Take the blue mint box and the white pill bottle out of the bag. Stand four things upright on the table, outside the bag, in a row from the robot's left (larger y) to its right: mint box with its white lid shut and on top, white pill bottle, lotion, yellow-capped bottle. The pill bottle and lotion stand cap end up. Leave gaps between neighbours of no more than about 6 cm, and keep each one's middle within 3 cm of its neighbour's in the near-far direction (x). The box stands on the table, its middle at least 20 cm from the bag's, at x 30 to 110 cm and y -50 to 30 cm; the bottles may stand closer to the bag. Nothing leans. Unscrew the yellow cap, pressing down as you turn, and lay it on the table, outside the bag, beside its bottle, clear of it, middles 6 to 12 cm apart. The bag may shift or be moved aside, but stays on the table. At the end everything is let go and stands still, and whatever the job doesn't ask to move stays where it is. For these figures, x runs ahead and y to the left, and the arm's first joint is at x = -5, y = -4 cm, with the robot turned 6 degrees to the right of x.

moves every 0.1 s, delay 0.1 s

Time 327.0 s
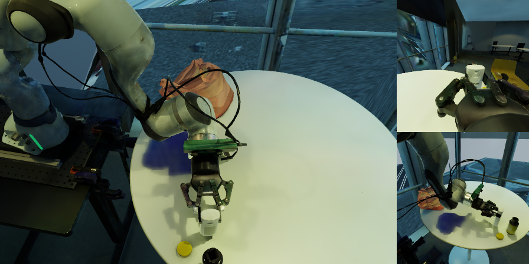C551 R506689332507516402400499493044e426585411

R516509495495500498490
R515503499498501497490
R513503500
R511503500
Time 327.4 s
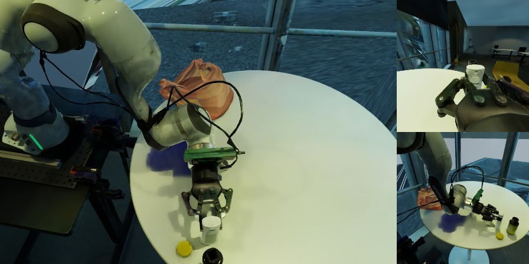C551 R507693330509511401400498491044e430590410

R511503500
R510503500
R509503500
R506502500
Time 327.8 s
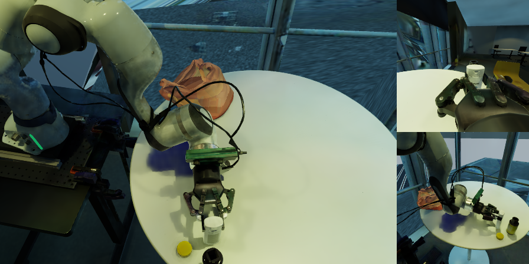C551 R510693330509511401400500491044e430591410

R502502501
R499502501
R497502501
R496502501
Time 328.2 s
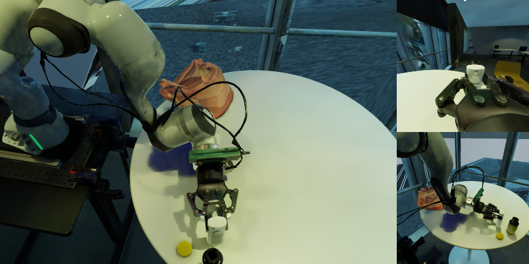C551 R511693330509510401400500491044e431592410

R496502501
R497502501
R497502501
R497502501
R497502501
R497502501
R497502501500500501526
R497502501500500501526
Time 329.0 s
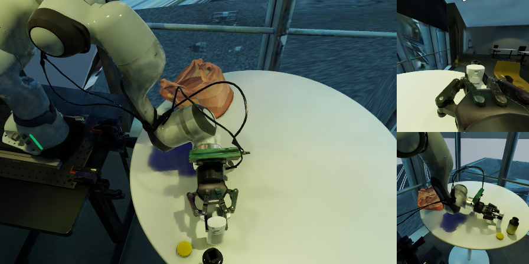C551 R511693330508510401400501492044e432592410

R497502500500500501526
R500499500500499501519
R503493499499498500510
R504490499
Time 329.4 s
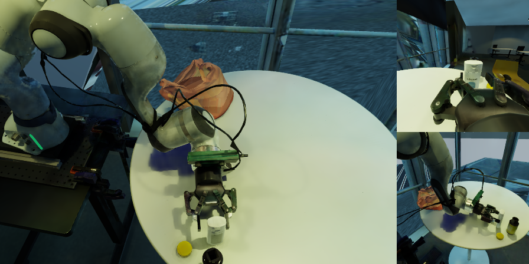C551 R509696330507511401400499493069e432593410

R504489499
R504490499
R503492499
R502496499
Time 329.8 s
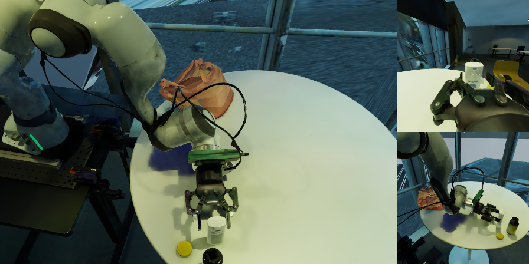C551 R510694330508511401400500492070e432592410

hold
hold
R498501500
R497496512
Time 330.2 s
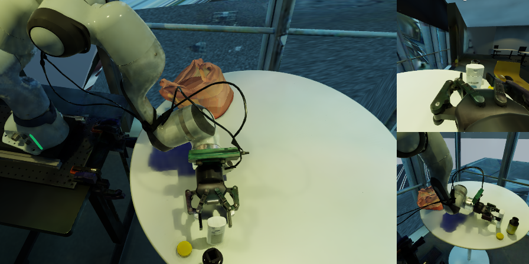C551 R510693330509510401400500491070e431592411

R497492525
R496474541501501499485
R494458552501502498485
R489443562504504492489
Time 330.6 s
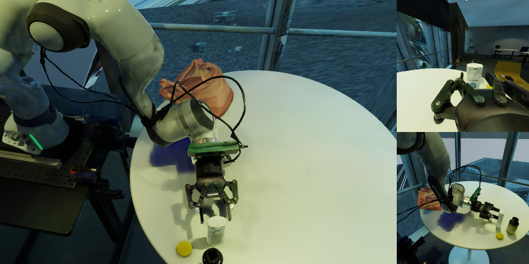C551 R511689338511511401401501489057e428587414

R485434568506504487500
R479443578511506477500
R475454586515508468500
R472470592519510462500
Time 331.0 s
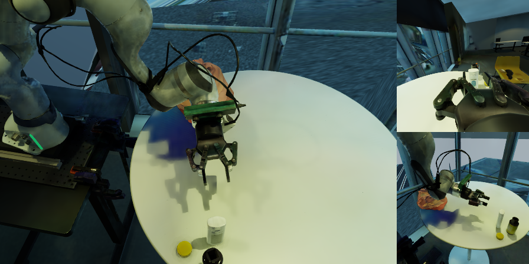C551 R511675357511517402402516492055e420577421

R472481595521512459500
R473490596522514458500
R475494595523515458500
R477498595525516459500
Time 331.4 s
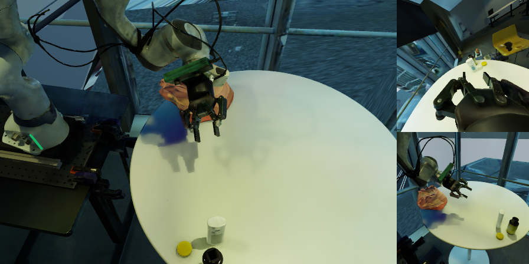C551 R505668387512533406417554508055e409567429

R479500595527517459500
R480500596528520461500
R481501596529521462500
R482502597530523464500
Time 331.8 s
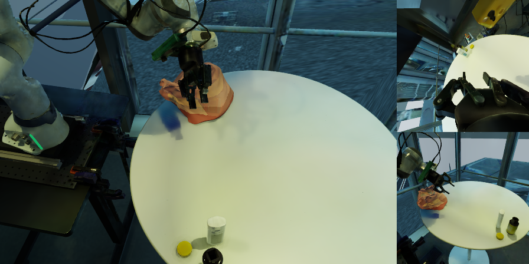C551 R500668416516551415448577537055e400563435

R483504597531525466500
R483507597531527470500
R485508598532528472500
R488515592527524479500
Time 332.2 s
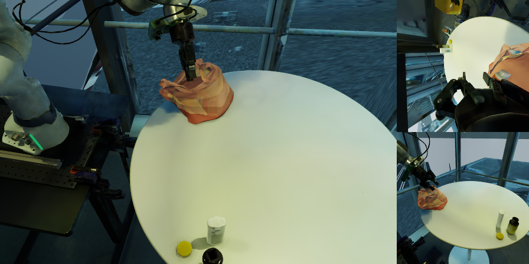C551 R494669445520568430488573567055e394560439

R490521585522521484500
R496533562516516491500
R501544543512512496500
R507548519508509500500
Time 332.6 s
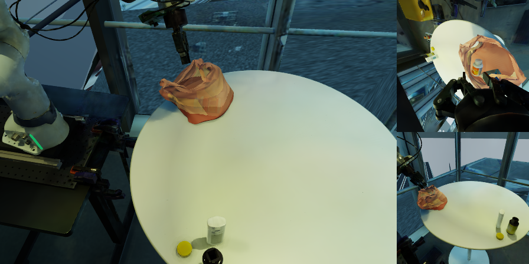C551 R490675468524578442514557581055e395561442

R511547502505506501500
R513533498503504501500
R512520500502503501500
R509510504502503501500
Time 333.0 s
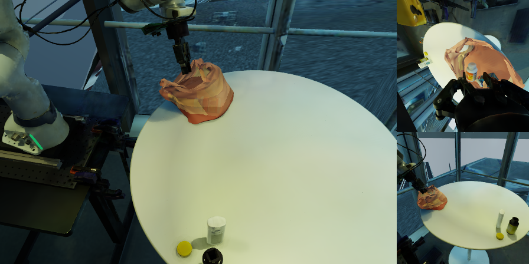C551 R491685467521580443516554582055e401564442

R508504507
R508502508
R507503507
R505504506
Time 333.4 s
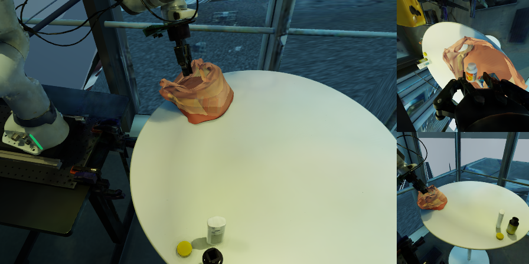C551 R492685468521580444517554583055e402564442

R503504504
R500503503
R499501501
R497499499
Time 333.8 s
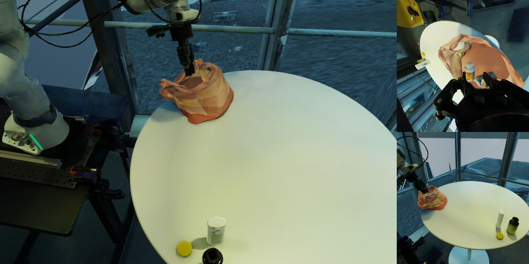C551 R494687469520581445518552583055e404566442

R497498498
R497497499
R497498499
R497498499
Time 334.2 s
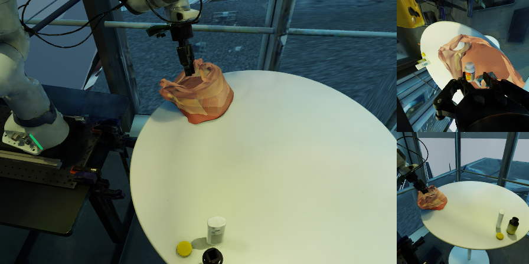C551 R494687469519581444518553583055e405566442

R498499499
R499499499
R499498499
R499498499
R502509492500498500500
R506519484
R509531476500496499500
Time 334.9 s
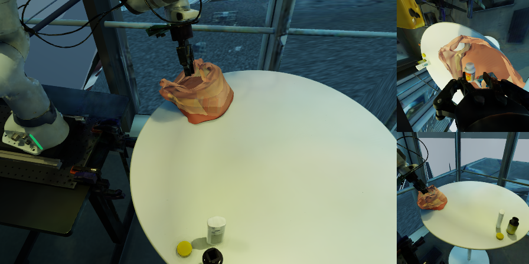C551 R493687468518581444518553583055e405566442

R513541473500494499500
R514545474501494499500
R511539480501495499500
R510533485501496499500
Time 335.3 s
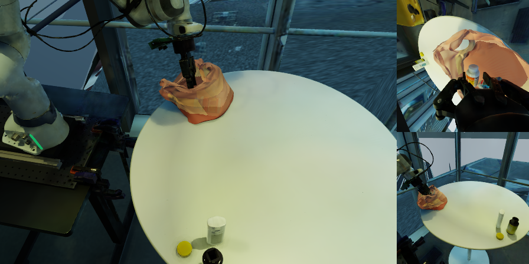C551 R496696460519580444516554583055e408568440

R509528489501496498500
R508524492501497498500
R507522493501497498500
R506520494501497498500
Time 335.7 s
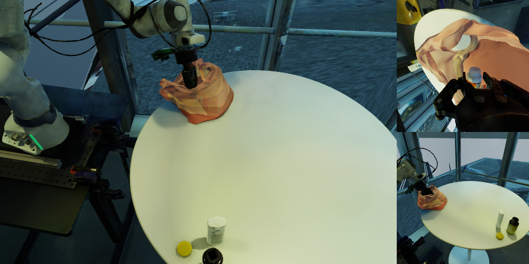C551 R497702456519580444515554583055e412570439

R506516496501497498500
R506515496502497498500
R506515496502497499500
R506515495501497499500
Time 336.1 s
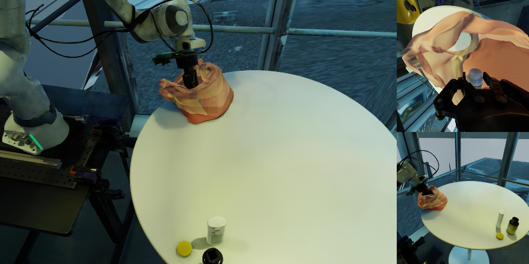C551 R498705455520580444515554583055e414571439

R506516495501497499500
R506515497501497498500
R505512499501497498500
R505510500501497498500
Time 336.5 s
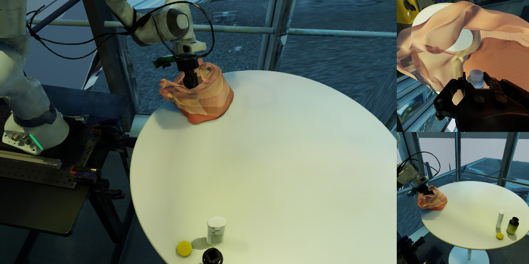C551 R498707453519580444515554583055e415572439

R505509501501497498500
R505508501502497498500
R505508501502497498500
R503507500
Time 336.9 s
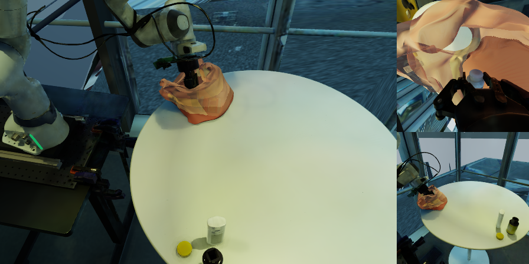C551 R499707453521581445515553583055e415572439

R500505500500499500460
R499503501500499500460
R499500501500500500460
R500499501500500500460
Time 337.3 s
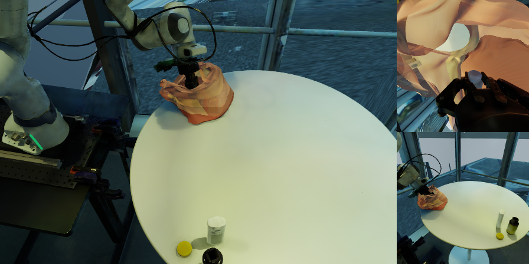C551 R500709453522581446514553584041e416573438

R499499500500500500460
R499499500500500500460
R499498500500500500460
R499498500
